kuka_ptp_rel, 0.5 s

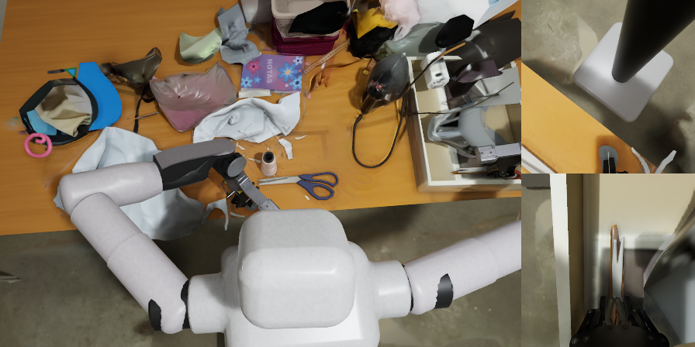R joints 60 73 -78 -34 6 -40 75, 320 -654 39, 1 12 -99, 100 -4 1, 27. L joints -85 41 115 -109 -9 11 -60, 274 85 19, -20 -16 -97, -63 78 0, 0. Camera 5 54 1155, 30 -1 -95, -7 -100 -2

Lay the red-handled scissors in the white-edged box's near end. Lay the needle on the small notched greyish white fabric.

R: PTP_REL {A1 -0.14, A2 0.24, A3 0.05, A4 -0.20, A5 0.11, A6 -0.03, A7 -0.24}
R: GRIP(34.4)
L: PTP_REL {A1 -0.03, A2 -0.19, A3 -0.11, A4 0.11, A5 -0.11, A6 0.12, A7 -0.04}
